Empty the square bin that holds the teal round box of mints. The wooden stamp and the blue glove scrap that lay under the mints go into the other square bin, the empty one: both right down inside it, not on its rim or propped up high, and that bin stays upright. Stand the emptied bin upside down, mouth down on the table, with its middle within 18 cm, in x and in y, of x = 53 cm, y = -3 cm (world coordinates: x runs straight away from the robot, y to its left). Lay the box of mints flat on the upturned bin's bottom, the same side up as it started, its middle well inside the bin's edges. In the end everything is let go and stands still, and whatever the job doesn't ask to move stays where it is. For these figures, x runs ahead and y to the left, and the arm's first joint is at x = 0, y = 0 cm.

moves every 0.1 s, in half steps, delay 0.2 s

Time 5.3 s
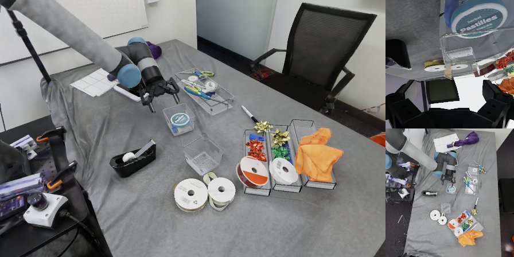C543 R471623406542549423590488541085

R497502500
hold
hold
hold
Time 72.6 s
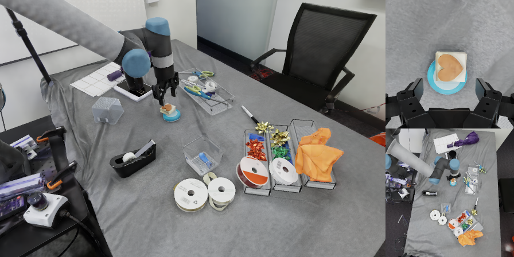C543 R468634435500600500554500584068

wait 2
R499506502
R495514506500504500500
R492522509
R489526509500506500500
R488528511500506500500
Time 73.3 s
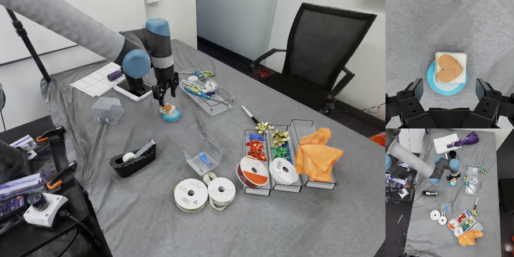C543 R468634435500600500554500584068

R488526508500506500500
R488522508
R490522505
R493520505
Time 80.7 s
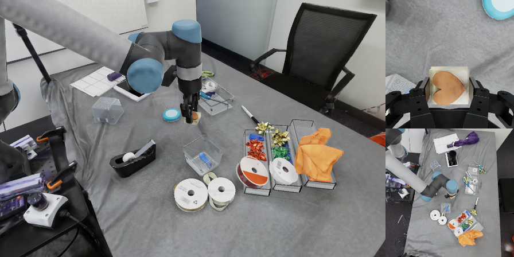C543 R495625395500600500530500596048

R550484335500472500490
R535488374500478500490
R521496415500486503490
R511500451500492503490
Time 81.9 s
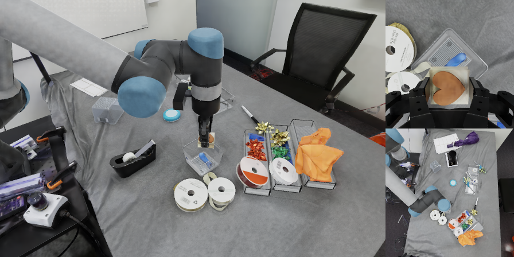C543 R505621366500600500512500599048

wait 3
R497510500
R494522500
R490534502
R487542502
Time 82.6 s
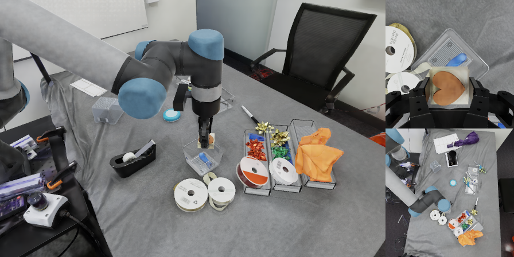C543 R505622365500600500512500599048

R486546501
R486548501
R487540502
R490542502
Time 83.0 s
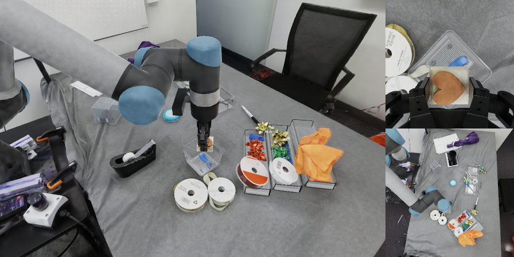C543 R504626366500600500512500599048

R493544502
R494548500
R497550500
R497552500
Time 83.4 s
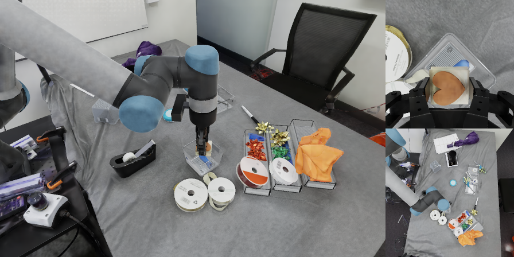C543 R503631366500600500512500599048

R497552500
R497544500
R497536500
R497528500
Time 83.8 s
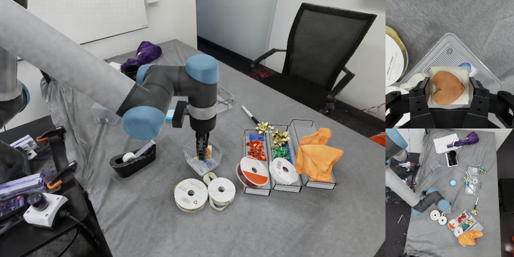C543 R503637366500600500512500599048

R497520500500498500514
R497514500500498500508
R497508500500498500508
R497506500500498500508
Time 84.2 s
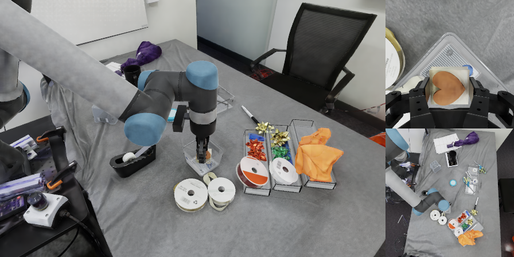C543 R503640366500600500512500599048

R497504500500500500505
R497502500
hold
hold
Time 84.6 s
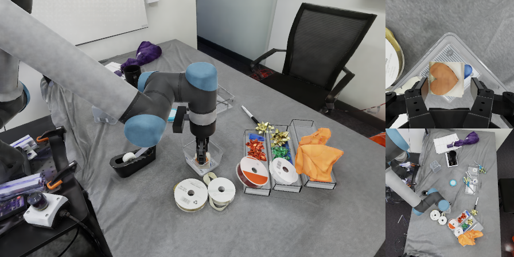C543 R503641366500600500511500599055

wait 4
R500486500
R500474500
R500462500
R503454500
R503448500
R504444498
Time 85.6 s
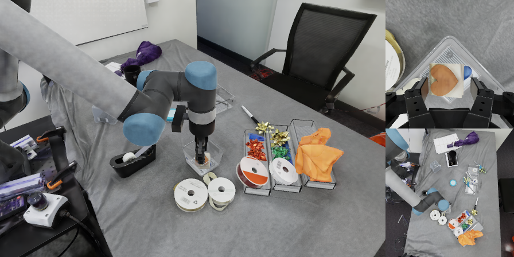C543 R502640366499600500511500599055

R504442498
R506448500
R506448500500500500515
R506448500500500500515
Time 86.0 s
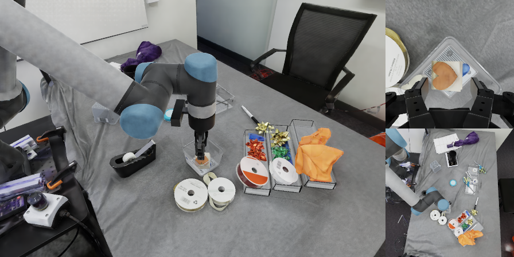C543 R502634366499600500512500599055

R506446500500500500515
R504444501500500497515
R503442500
R503442500
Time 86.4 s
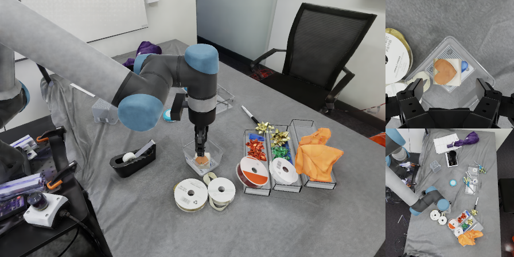C543 R502629366499600500512500599069

R503440500
R506448500
R506448500500498500515
R506448500500498500515
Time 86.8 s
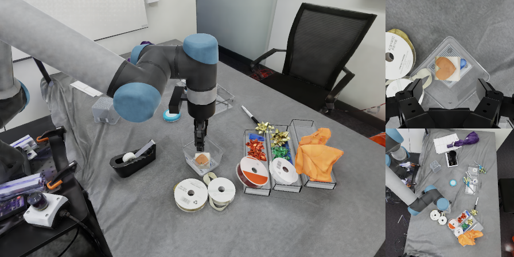C543 R502623366499600500512500599070

R504444501500498500515
R503442500501500498515
R503440500
R503440500
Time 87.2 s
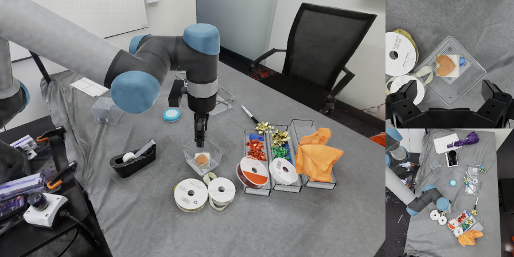C543 R502618366499600500511500599084

R503440500
R504448501
R504460501
R504472501
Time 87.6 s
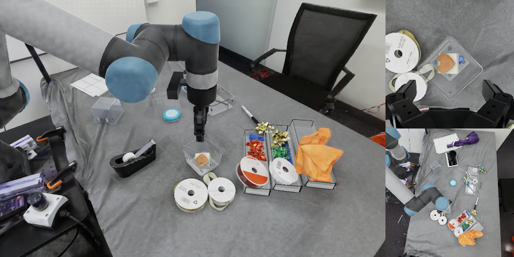C543 R502612366499600500511500599085

R504480501
R504486501
R503490500
R503494500
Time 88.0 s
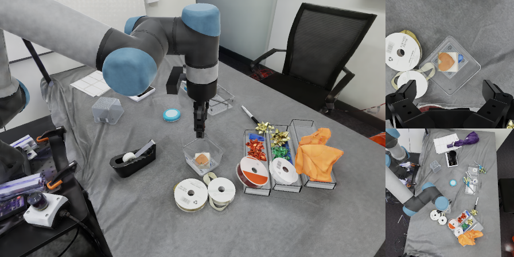C543 R502609366499600501512500599085

hold
hold
hold
hold
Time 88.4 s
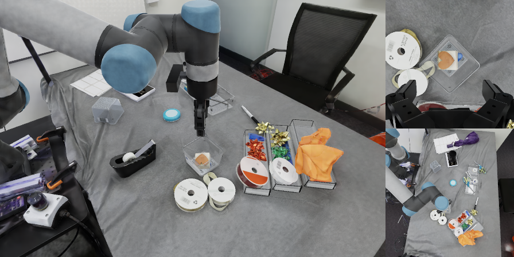C543 R502608366500600501512499599085

hold
R498508506500500503500
R495524524506502511500
R488548553514504523500
R478576590524508539500
R465598623534512556500
R450614653539518571500
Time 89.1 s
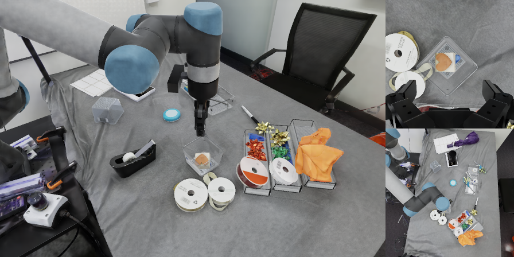C543 R502610368496600503512497599085

R436618675542524583500
R426616690541528593500
R419606694538534599500
R416592695533536603500
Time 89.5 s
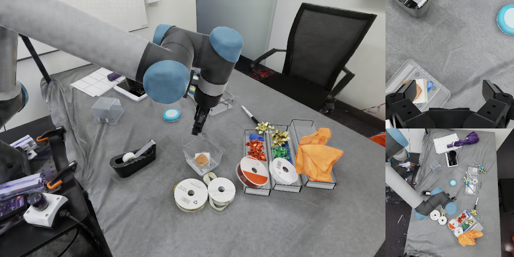C543 R497622384471594519521486597085

R420578685527538603500
R427564670520536599500
R437550649514532588500
R449540623508528576500
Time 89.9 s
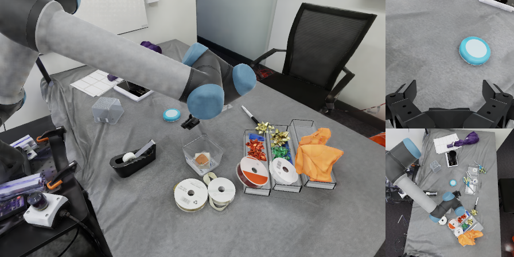C543 R488633407441571539541485590085

R464528591504520556500
R475520560501514538500
R484514537500508521500
R490510521500504513500
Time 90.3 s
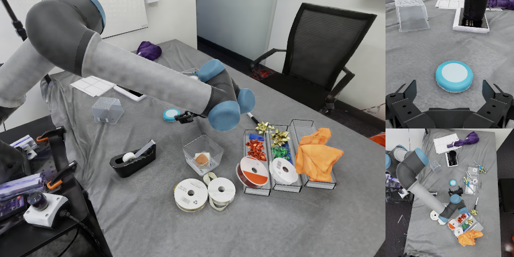C543 R482638422427548550554496584085

R494508510499502507500
R495508506
R496508505
R496506505
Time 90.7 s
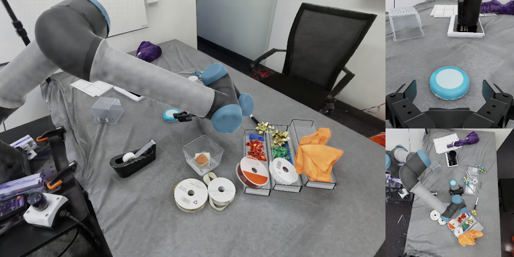C543 R481638425426543552557499582085

R497504503
hold
hold
hold
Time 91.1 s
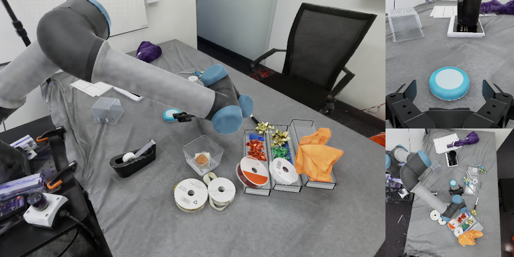C543 R480639426425542552557500582085

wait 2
R495508503
R488518508
R481526513
R476532516
R478526513
R478526513
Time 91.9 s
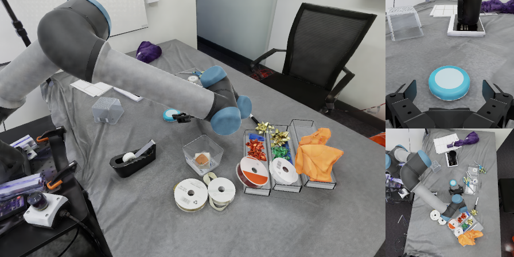C543 R479641426425542551557500582085

R478524513
R480524514
R480524514
R481522513
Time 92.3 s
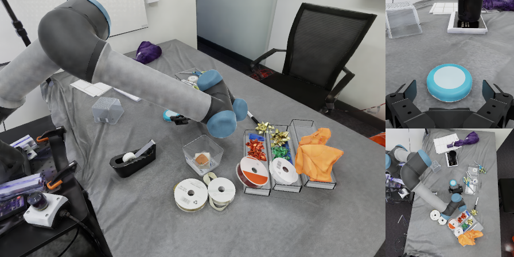C543 R476645428425542551557501582085

R482520511
R482516511
R482510511
R481506513
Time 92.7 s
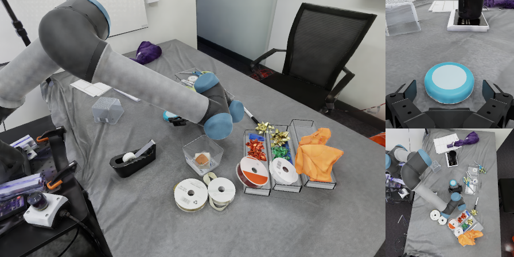C543 R474648430425542551557500582085

R482504511
R485500511
R485500511
R487498509
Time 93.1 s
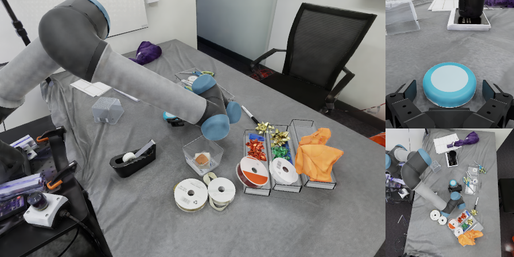C543 R472649431425542551557501582085

R488498508
R489496506
R491496508
R492496506
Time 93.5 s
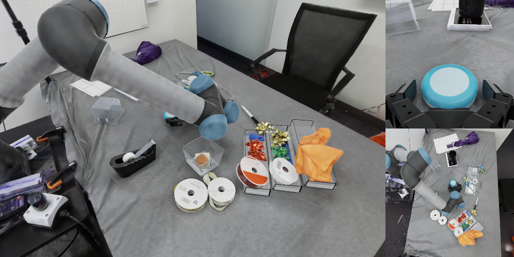C543 R471650432425542551557501582085

R492496506
R493496505
R493496505
R493496505
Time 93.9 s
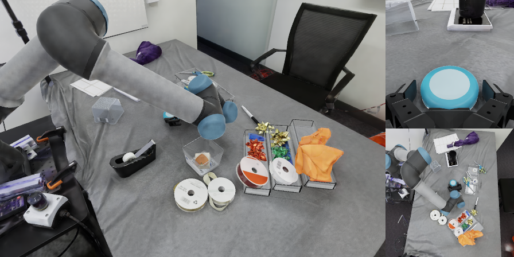C543 R470650433425542551557501582085

R493496505
R493496505
R492496506
R492496506
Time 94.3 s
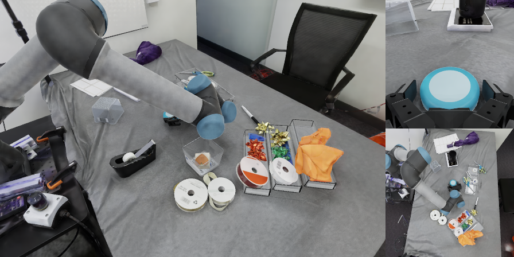C543 R469650433425542551557501582085

R492496506
R496494505
R497494503
R499494502
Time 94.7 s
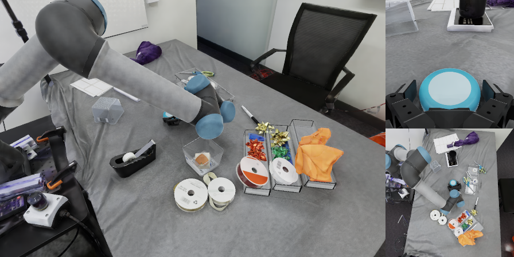C543 R468651434425542551557501582085

R499494502
R499494502
R500496500
hold
hold
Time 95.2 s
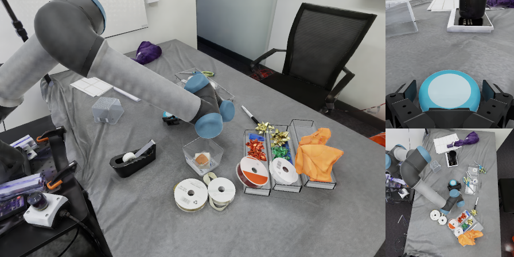C543 R468650434425542551557501582085

hold
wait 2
R500500500500500500460
R500500500500500500460
R500500500500500500460
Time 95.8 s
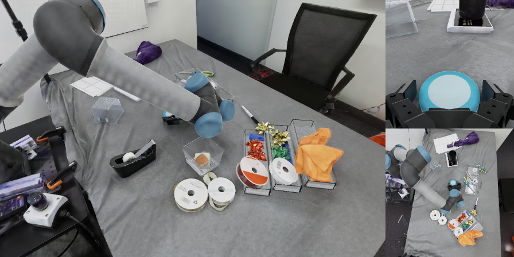C543 R468650434425542551557500582085

hold
R500500500500500500460
R500502500500500500460
R500502500500500500460
